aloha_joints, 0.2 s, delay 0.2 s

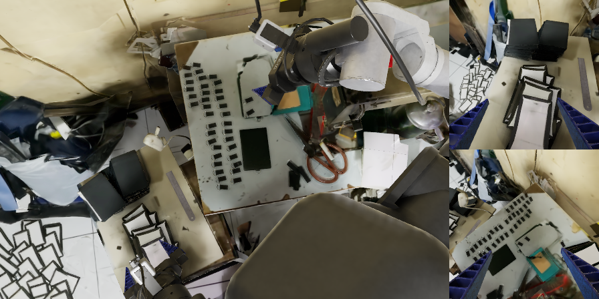R joints 3 -60 -18 -138 -62 84 -71, 343 -319 248, 54 15 -83, 25 -97 -1, 103. L joints 11 35 -47 -108 -45 42 18, 293 170 -5, 78 -8 -62, -15 -99 -5, 103. Camera 179 -5 1042, 14 -15 -98, -74 -67 0
[0.185, 0.607, -0.816, -1.884, -0.780, 0.728, 0.307, 1.00, 0.045, -1.049, -0.310, -2.414, -1.082, 1.459, -1.238, 1.00]

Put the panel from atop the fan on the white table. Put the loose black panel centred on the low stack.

[0.115, 0.721, -1.018, -1.753, -1.062, 0.700, -0.055, 1.00, 0.045, -1.049, -0.310, -2.414, -1.082, 1.459, -1.238, 1.00]
